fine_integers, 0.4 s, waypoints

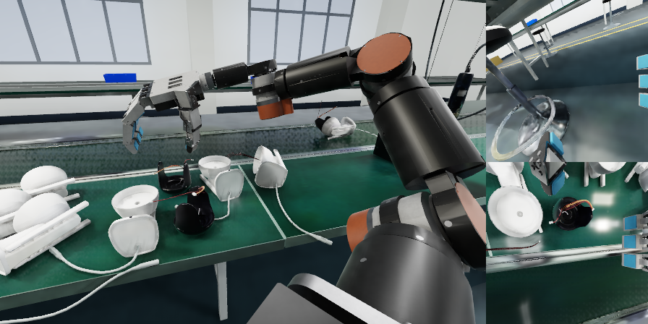R 584 -362 134, 5 -23 -97, -96 -27 2, 115, tips -101 -41 147, -147 -179 139, -118 -195 137, -89 -213 135. L 458 447 -450, 87 31 -38, 31 -95 -7, 144, tips -105 36 147, -156 204 128, -127 221 126, -95 235 127. Base. Head -51 25. Camera 100 -37 335, 57 -71 -41, -78 -63 1
58366,-36163,13366,23735,-17961,2614,11540,-10107,-4143,14746,-14717,-17861,13929,-11778,-19511,13735,-8932,-21272,13484,45819,44685,-45005,-24143,-3231,-15895,14408,-10456,3554,14713,-15647,20407,12751,-12656,22109,12644,-9475,23477,12675,0,0,0,-8887,4392

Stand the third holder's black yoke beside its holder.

58152,-36202,22692,22169,-22164,5,11844,-10087,-4167,14739,-14737,-17888,13918,-11794,-19534,13727,-8932,-21272,13484,45812,44684,-45016,-24144,-3231,-15895,14367,-10454,3549,14715,-15701,20488,12694,-12677,22143,12621,-9475,23477,12675,1,-1,-15,-8864,4374
